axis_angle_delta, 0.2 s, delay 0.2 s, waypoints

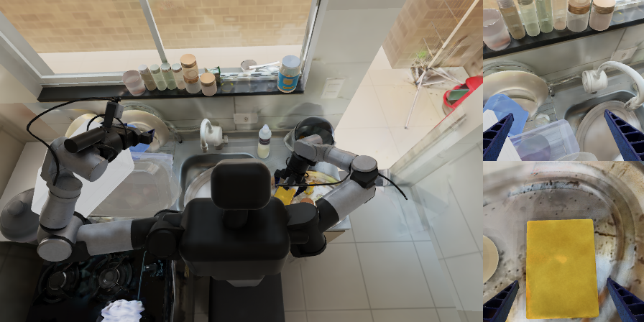R 258 -232 155, -42 26 -87, 52 86 1, 97. L 336 327 598, 80 -19 -57, -25 -97 -2, 103. Camera -188 -35 1296, 48 1 -88, -2 -100 -2

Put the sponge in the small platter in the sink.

right position: -0.9 0.4 -1.3; rotation: -0.33 0.73 0.60 0.5; gripper: 9.7
